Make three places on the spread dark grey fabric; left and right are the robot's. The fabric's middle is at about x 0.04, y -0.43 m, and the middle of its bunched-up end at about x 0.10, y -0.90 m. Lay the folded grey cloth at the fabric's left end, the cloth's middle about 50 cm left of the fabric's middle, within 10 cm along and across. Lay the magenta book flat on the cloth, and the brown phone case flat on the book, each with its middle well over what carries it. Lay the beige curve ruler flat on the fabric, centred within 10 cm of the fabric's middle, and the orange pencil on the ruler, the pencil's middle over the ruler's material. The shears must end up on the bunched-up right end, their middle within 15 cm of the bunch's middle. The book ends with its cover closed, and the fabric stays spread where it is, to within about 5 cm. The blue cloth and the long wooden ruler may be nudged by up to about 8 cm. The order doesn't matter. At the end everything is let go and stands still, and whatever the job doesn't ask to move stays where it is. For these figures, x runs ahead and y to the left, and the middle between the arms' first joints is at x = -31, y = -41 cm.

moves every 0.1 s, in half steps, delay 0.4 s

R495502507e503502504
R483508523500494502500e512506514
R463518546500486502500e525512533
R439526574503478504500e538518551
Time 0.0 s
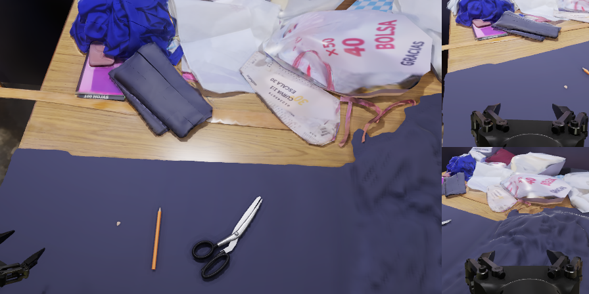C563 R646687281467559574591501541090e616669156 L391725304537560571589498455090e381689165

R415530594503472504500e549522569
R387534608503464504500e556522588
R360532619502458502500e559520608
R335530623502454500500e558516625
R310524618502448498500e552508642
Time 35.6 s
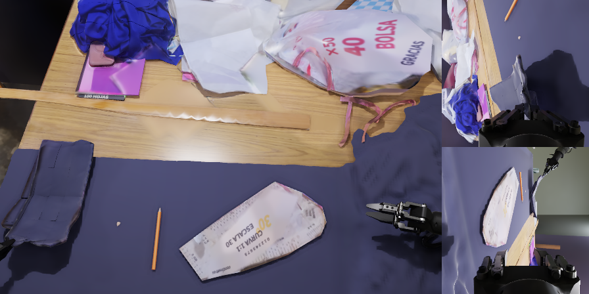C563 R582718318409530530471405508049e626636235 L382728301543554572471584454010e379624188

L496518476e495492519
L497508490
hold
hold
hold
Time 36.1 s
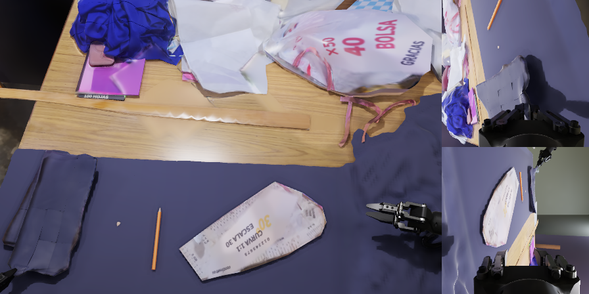C563 R582718318409530530471405508049e626636235 L381739287543554572472584453010e379624188

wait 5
L500500500500502500540
L500500500500502500540
L500500500500500500540
L502500500500500500540
L502502500500500500540
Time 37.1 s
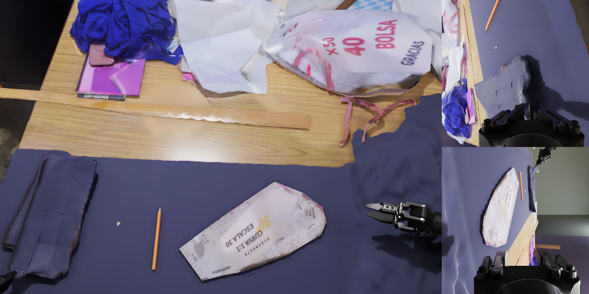C563 R582718318409530530471405508049e626636235 L381739287543555572472584453015e378623190

L502502498500500500531
L502500498500500500516
L502500500500500500505
hold
hold
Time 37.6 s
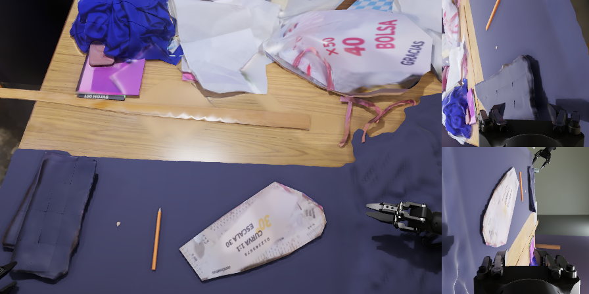C563 R582718318409530530471405508049e626636235 L381739287543554572472584453079e378624190

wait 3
L486500476
L471498454
L459478444497494496500
L462458447497492492500e529454516
L476424477495482483500e543426542
L493402505490476473500
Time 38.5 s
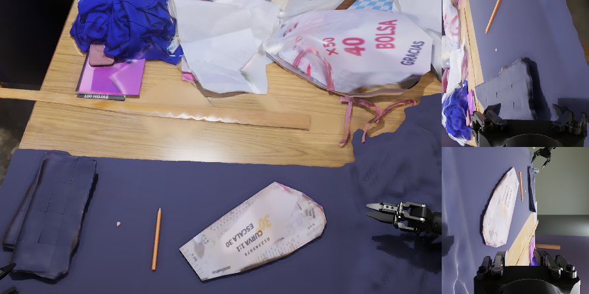C563 R582718318409530530471405508049e626636235 L379739283544554572472584454089e381621190

L522418565491474471500
L539454609491474471500e520440618
L560474626491478467500e509452640
L558482627489480467500
L554486629489478469500
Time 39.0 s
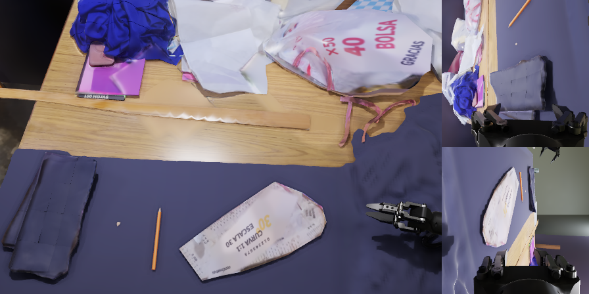C563 R582718318409530530471405508049e626636235 L374722280540550577493585448089e388610196

L552492630489478469500
L550502630491478469500e498506569
L547502634493478469500e487516561
L543510637493478469500
L538512640493478471500
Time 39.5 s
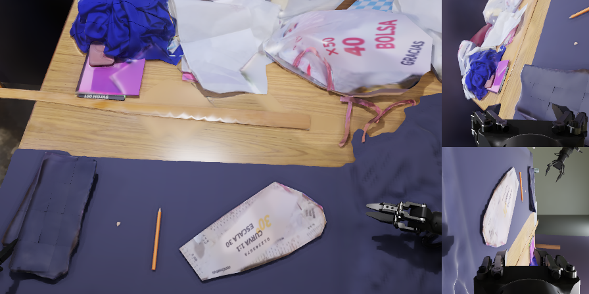C563 R582718318409530530471405508049e626636235 L383714313533545583530578445089e393600225

L533522639493478471500e436562532
L530526639493478471500e414584517
L528518643497476468500
L525516646497474470500
L524522642495474470500
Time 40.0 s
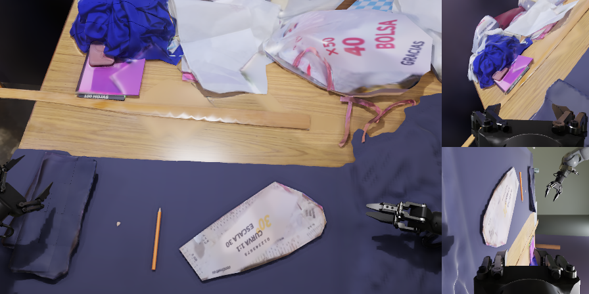C563 R582718318409530530471405508049e626636235 L392717347525544586562561451089e390605242

L524522642495476470500
L522522642495474470500e491586588
L520526643493474471500e511580595
L518524645495474468500
L518524645495474470500
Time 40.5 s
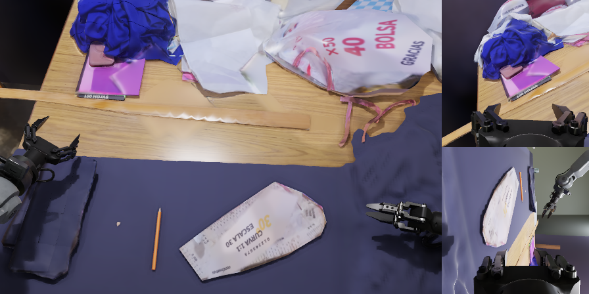C563 R582718318409530530471405508049e626636235 L398724382517543589586537466089e376626255

L515528639494474475500
L512530634497476478500
L505532609500486486500e556574574
L499536583501494496500e545572556
L487522545
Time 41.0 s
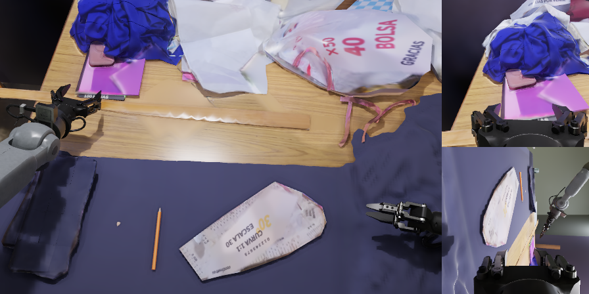C563 R582718318409530530471405508049e626636235 L405733420507547588599507488089e384645281

L495504517
L492496503
L496498501
L496498501
hold
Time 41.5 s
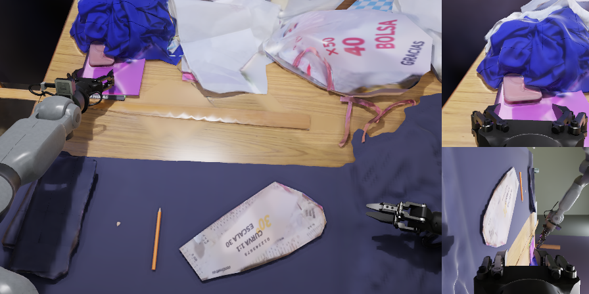C563 R582718318409530530471405508049e626636235 L407739436505547588600501494089e395657295

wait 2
L499514518500490500500
L499528535500480500500
L509534543498484500500
L503526546498490500500
L491512546500494502500
L492506542
L494502525
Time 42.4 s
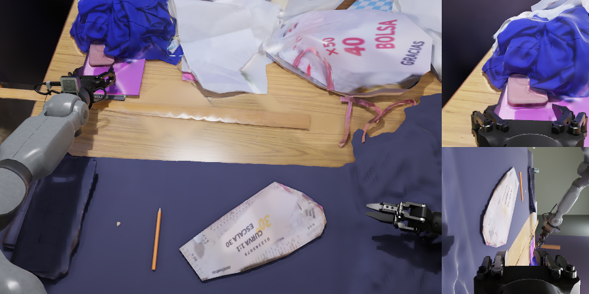C563 R582718318409530530471405508049e626636235 L407744442497547588600500503089e401662299

L493500509
hold
hold
hold
hold
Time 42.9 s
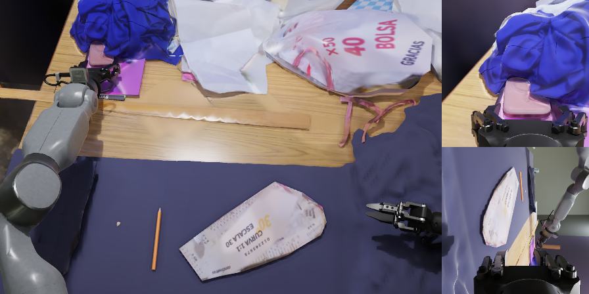C563 R582718318409530530471405508049e626636235 L406745449494547588600501506089e409669304

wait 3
L500500500500500500472
L500500500500500500472
L500500500500500500479
L500500500500500500483
L500500500500500500483
L500500500500500500483
